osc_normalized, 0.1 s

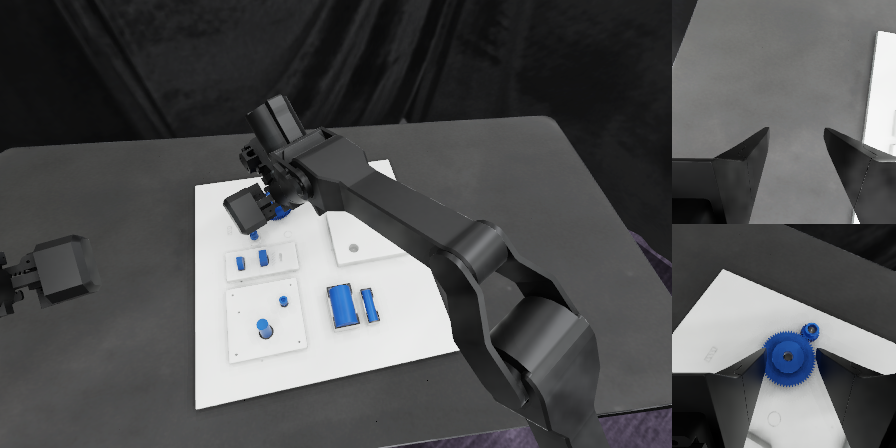R 544 44 49, 52 28 -81, 47 -88 0, 45. L 378 330 137, 42 9 -90, 21 -98 0, 50. Camera 171 22 537, 51 -12 -85, -18 -98 4

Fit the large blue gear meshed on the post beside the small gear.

[0.005, -0.036, 0.024, -0.003, 0.004, -0.009, -0.15, 0.000, 0.000, 0.000, 0.000, 0.000, 0.000, -0.17]
